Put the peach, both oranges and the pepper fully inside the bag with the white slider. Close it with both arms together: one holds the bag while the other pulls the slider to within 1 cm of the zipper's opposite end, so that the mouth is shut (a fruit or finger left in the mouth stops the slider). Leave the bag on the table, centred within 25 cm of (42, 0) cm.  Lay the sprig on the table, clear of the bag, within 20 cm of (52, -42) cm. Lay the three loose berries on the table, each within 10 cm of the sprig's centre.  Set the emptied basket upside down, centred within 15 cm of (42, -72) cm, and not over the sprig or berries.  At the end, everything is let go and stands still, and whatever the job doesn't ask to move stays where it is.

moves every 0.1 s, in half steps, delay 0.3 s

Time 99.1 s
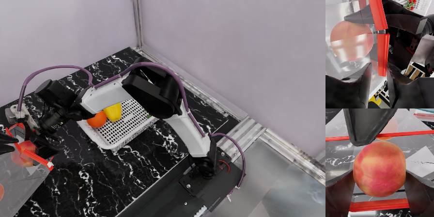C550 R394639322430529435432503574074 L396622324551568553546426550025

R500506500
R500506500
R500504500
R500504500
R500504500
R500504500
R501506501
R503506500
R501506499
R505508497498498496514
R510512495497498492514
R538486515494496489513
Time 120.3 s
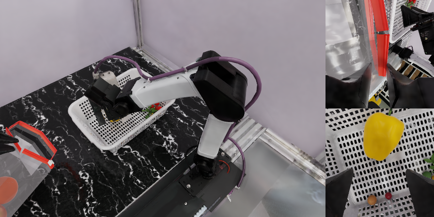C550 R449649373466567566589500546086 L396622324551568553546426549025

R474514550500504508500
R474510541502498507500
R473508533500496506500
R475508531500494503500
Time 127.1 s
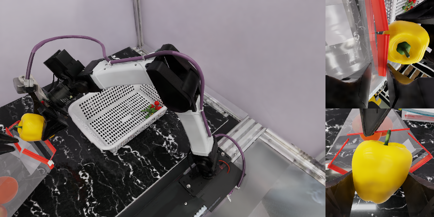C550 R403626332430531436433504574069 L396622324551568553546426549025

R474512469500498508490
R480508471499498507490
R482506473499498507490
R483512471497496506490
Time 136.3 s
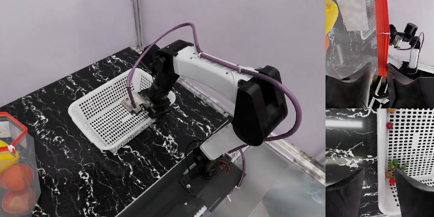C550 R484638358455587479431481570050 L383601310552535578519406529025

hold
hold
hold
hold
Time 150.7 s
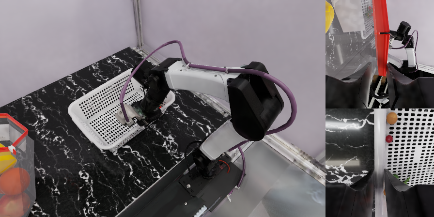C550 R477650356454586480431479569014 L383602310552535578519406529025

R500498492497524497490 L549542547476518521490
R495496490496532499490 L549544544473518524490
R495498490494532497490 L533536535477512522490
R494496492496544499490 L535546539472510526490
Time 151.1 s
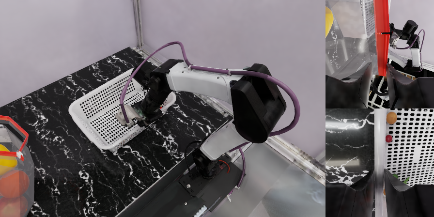C550 R478650356453586482432478570014 L388606315556542571525409533025

R490496491494554500490 L533558538466508532490
R491496492494548500490 L523546529470504527490
R488494495493554502490 L524556533466502532490
R483494501493558502490 L520564531464498535490
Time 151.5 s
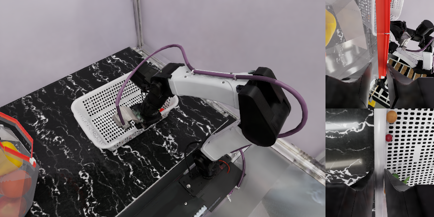C550 R477650354452587487439478576014 L394611320557553563535415539025

R480494501492566503490 L520578531457496542490
R477494498493570505490 L522588533453496546490
R476494506492572506490 L514594529452494551490
R475494510493574507490 L500602521450490552490
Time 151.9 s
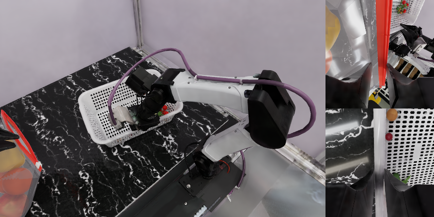C550 R476650353452588498455478587014 L400618325552567552547426548025

R474496514493574507490 L488604513449490554490
R473496516492574509490 L486594506449490554490
R470494519492574509490 L486582504452492554490
R471494523491574510490 L487576499455494553490
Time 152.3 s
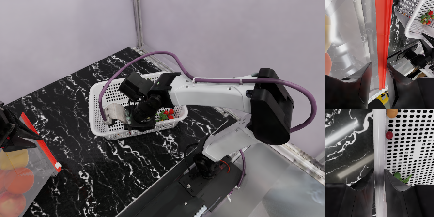C550 R475650354454588512480477595014 L406631330539585536560447559025

R474494514491556510490 L486548495467494540490
R473494516489556512490 L482542490472494537490
R470494513491554513490 L480536490476494532490
R469494510491546513490 L481524491482496529490
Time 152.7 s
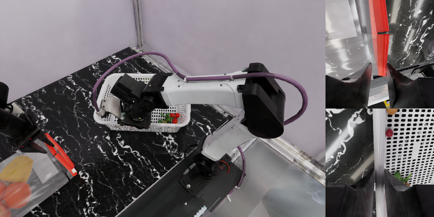C550 R473650358460588526508475596014 L407645332521596517568474568025

R468494514492546515490 L488516495486498522490
R468494517492544515490 L490506493491500516490
R468494517492544515490 L491496495495498512490
R470494519492540515490 L491494495496500510490
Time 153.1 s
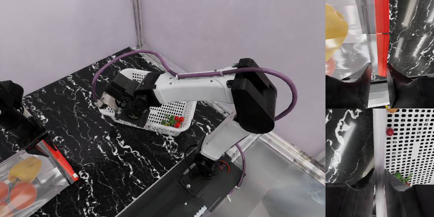C550 R472650361467588535530474592014 L406652332510599507569488571025

R470494519494538516490 L491494495496500510490
R470492519494536516490 L493494496496500510490
R470494516494530516490 L497496497498500509490
R470494516494528516490
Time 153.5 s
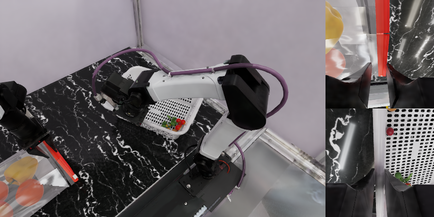C550 R471650364473588539542474587014 L406652332508599506569490572025

R470494519495528517490
R468494514495524517490
R468494512495518517490
R468494506495514517490
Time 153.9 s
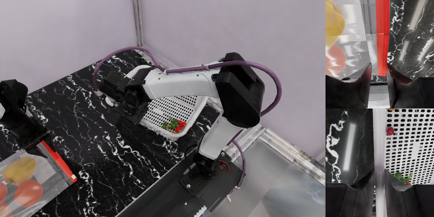C550 R471650366477588542551474582014 L405651331504600504570494572025

R468494506495510517490
R466494505495510517490
R466494505494510516490
R466494505494510516536
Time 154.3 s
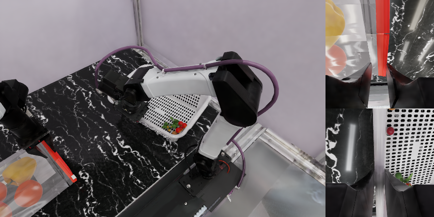C550 R471650367479588543555474579014 L405651331504600504569494572025

R469492505497508516536
R473492503498502514533
R473480506505496512500
R476478508506494511500
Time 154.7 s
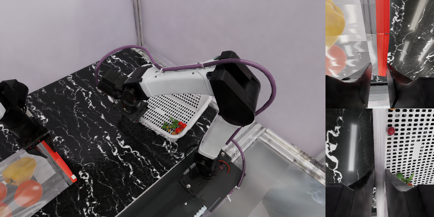C550 R471652367481589541560478577046 L405651331504600504569494572025

R484478509507494507500
R488480508506494505500
R492484506506494503500
R499488504504496501500
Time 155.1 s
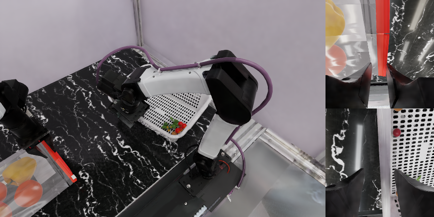C550 R468652367477589541562481576049 L405651331504600504569494572025

R501494501
R504498501
hold
R504502501
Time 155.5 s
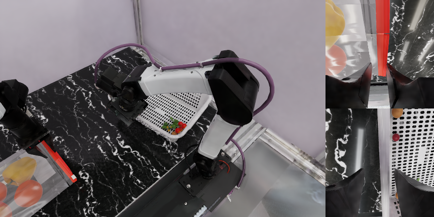C550 R467650367475587542561481577049 L405651331504600504569494572025

hold
hold
hold
hold
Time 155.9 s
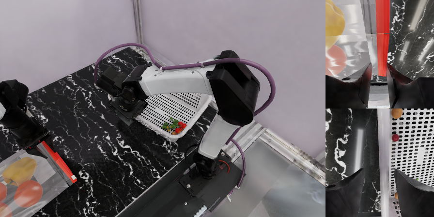C550 R467650367474587542560480577049 L405651331504600504569494572025

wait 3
R519482482496500496500 L499500501501500499516
R534464466491498492500 L500500500501500499516
R548446449485496489500 L500500500501500499516
R540454455488496492500
R556468456474492496507 L503466503504500498500
R571482456462486498507 L506436503507500495500
R569488462459486498506 L507426501507500495500
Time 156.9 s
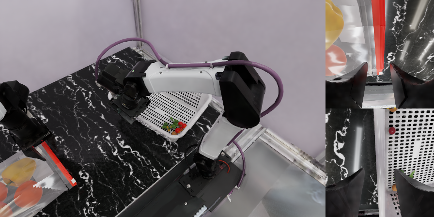C550 R471642365475587542560480578049 L406652330504600503569495572040

R578488467457482499509 L518430495512498489500
R577490465455476500508 L530452481513498482500
R577492465455474500506 L535464475513498479500
R582486471456474501508 L539448484527496479500
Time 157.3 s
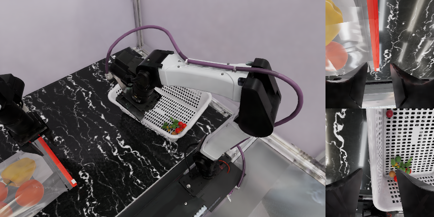C550 R480638363474591532559489580057 L405645333504600508570491571040

R581482470456470504508 L537436501541494478500
R574482472458470505506 L536438505543492476500
R574488483463470505509 L536442511545492473500
R570496491468468506508 L538448515547492472500
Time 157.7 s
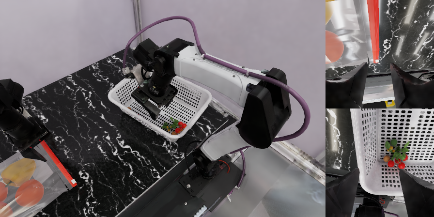C550 R493636363473595517556501583068 L411645327513599507568486571040

R555504493471472506506 L536456514541492475500
R542532492476476506500 L539452513542492474500
R528556487479476505500 L538446518545492473500
R519568485482480508500 L538448515544494475500
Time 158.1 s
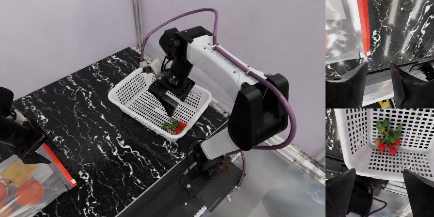C550 R506633366473596505552510585078 L416641324523595522563469571040

R509558484483486507500 L540442512547494472500
R495534488488490508500 L545438513552494469500
R484516491491492510500 L551438509553492465500
R485514487489496509500 L554432508557492463500
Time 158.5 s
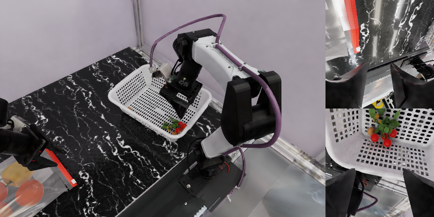C550 R514639366475597498546514588079 L421639322531588534557453568040

R485514484488496511500 L539434519548494470500
R485514481486498509500 L537434522548496473500
R486514482488498508500 L534436525545498476500
R491510486490498505500 L536446514541498475500
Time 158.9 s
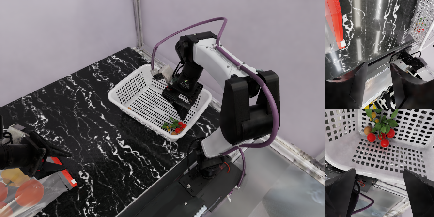C550 R514640367474597498544514589079 L428637319541577550546436562040

R494504492495500503500 L528446511534500480500
R498500496 L525442514534502483500
L526444513535502485500
L527450506532502486500
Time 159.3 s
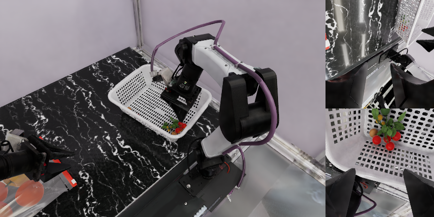C550 R513642365471595493542519588079 L432634319546564562535423554040

L530452503529504486500
L530448505532504486500
L529448507530504487500
L524454506526504489500
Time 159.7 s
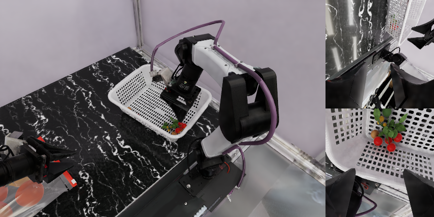C550 R512642365470595493542520588079 L434632319547557567530418549040

L519454506522506493500
L515456508520506496500
L514460505518506498500
L513464504515506498500
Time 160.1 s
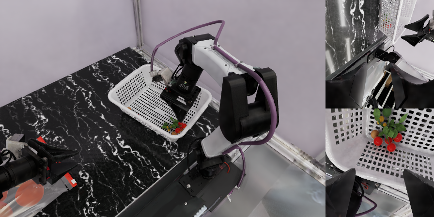C550 R512642365470595493542520588079 L436630319549550571525413543040

L514464502515506498500
L513470501514506499500
L507480501508504500500
L503492500
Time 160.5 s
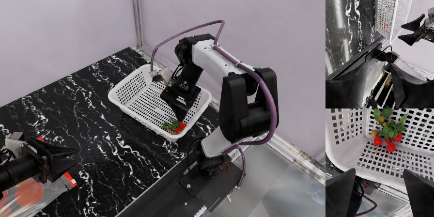C550 R512642365470595493542520588079 L436628319550548573524412541040

hold
hold
L499504501
L499504501
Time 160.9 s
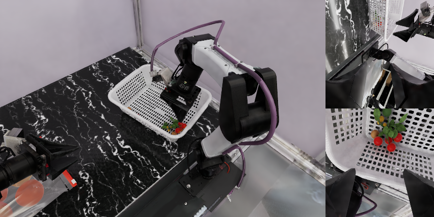C550 R512642365470595493542520588079 L438625319552543574525410536040

L499504501
L499504501
L499504501
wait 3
R506506511497498495500
R514514520492498488500
R513524533492496488500
R507528546494496489500
R493540547504496496500
R480554546513498501500
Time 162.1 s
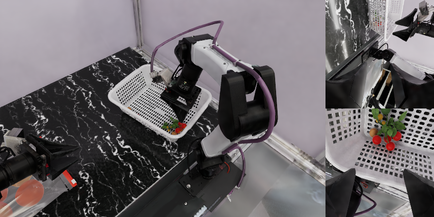C550 R513644365474596490543521588079 L438625319552543574525410536040

R475568531513498504500
R475578513506498503500
R479558508
R478550510
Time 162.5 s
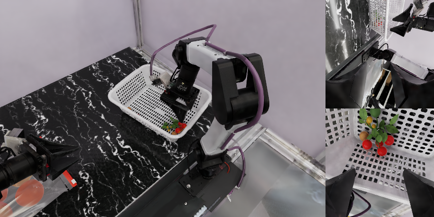C550 R513652370477597488542521588079 L438625319552544573525410536040

R479542511506502503500
R481540507
R485536502
R487532499500502500500
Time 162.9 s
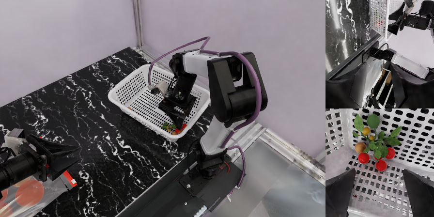C550 R512660369477597488541521589079 L438625319552544573525410537040

R487528499
R489526498497502500500
R490524499
R493520499
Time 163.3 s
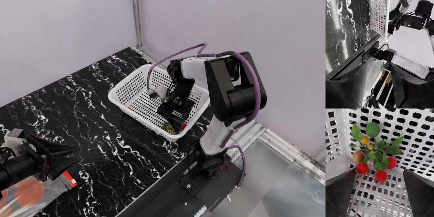C550 R511664368477597488542521589079 L438625319551544573525410537040

R495514493496500499500
R497508489493500499500
R497504492493500499500
R497504492494500497500
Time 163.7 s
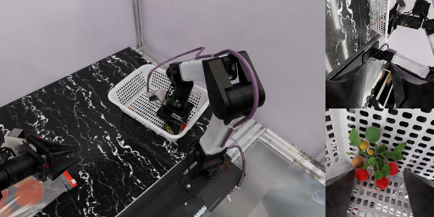C550 R510667367478597487542521588079 L438625319551544574525410537040

R496504496
R496504496
R496504496496500499460
R496504496496500499460
R496502496496500499471
R497502497497500500475
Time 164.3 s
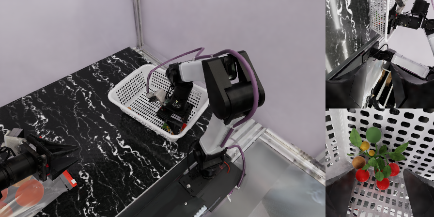C550 R510668367478597487542521588068 L438625320551544574525410536040

R497502497497500500475
R499502499499500501475
hold
hold
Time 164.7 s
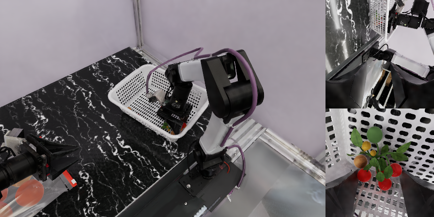C550 R510668366479597486542522588065 L438625320551544574525410536040

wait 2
R504454487493500499490
R506406476487500496490
R507360474486500495490
R506334476489500498490
R503332479494500500490
R500340482496500502490
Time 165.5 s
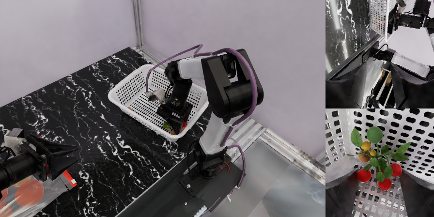C550 R510663366480596482543525587065 L438625320551544574525410536040

R480374493500498506490
R462404506508498510490
R451436513509496511490
R436462518509496514490
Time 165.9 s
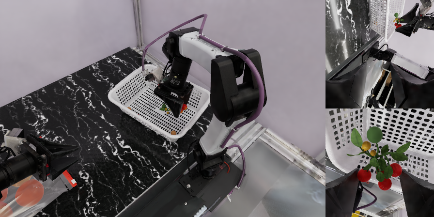C550 R508639368479597484542523588065 L438625320551544574525410536040

R423474525512496516490
R412480532515496519490
R425482532515498519490
R420480541518498522490
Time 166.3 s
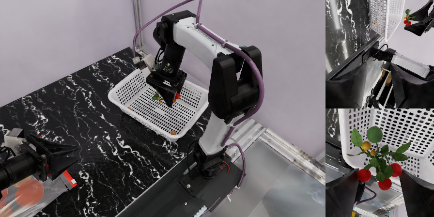C550 R500631371477597487537521590065 L438625320551544574525410536040

R415480544520496523490
R401478548524494524490
R416480540521496522490
R416478540520496523490
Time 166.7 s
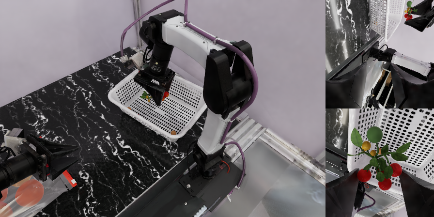C550 R491631373474596489534519592065 L438625320551544574525410536040

R413476543520496523490
R399474547523494526490
R418476537520496523490
R418474537520496523490
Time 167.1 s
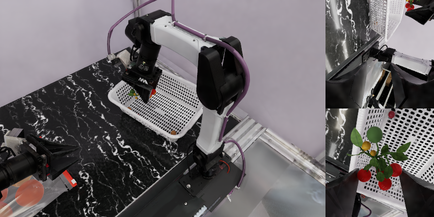C550 R480631377470595494529516594065 L438625320551544574525410536040

R414470541520496523490
R398468548523492526490
R389472548523490526490
R391474547523492526490
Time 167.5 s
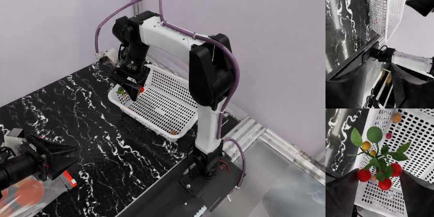C550 R468631380465593497524512596065 L438625320551544574525410536040

R394470550523492526490
R392468551524492527490
R392466551524492527490
R392466551524492527490
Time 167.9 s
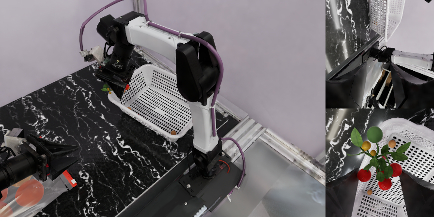C550 R455632384460592499518509598065 L438625320551544574525410536040

R392470551523492526490
R392474551524492524490
R403474548522494523490
R410492546520494520490
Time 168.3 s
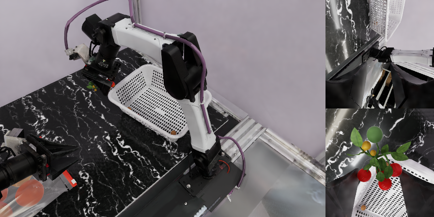C550 R441633388454589502513504599065 L438625320551544574525410536040

R417504544518494516490
R432504543516496515490
R443520540515498511490
R452530535512498508490
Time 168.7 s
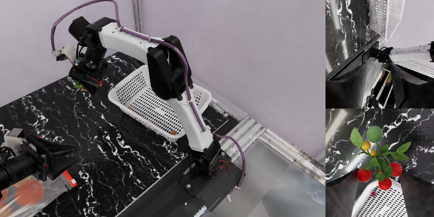C550 R426637392449586503508501600065 L438625320551544574525410536040

R455532535512500505490
R455542535510500504490
R458548535509500502490
R459544533507500504490
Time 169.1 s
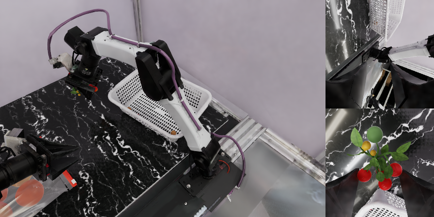C550 R421648394452588501507502600065 L438625320551544574525410536040

R465522533510500507490
R466512534510500509490
R468500533513500512490
R465496533514500515490
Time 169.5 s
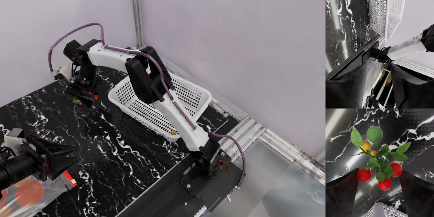C550 R419660394457590498506505600065 L438625320551544574525410536040

R466496532514500515490
R472496528513500512490
R479498524512500511490
R483500522510500509490
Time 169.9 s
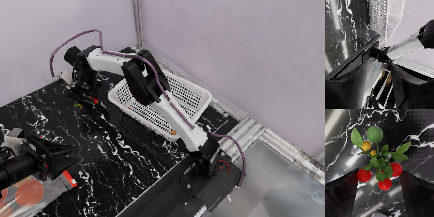C550 R417666395457590498506505600065 L438625320551544574525410536040

R487502521509500508490
R488502519509500508490
R488498519509500508490
R494498516506502505490
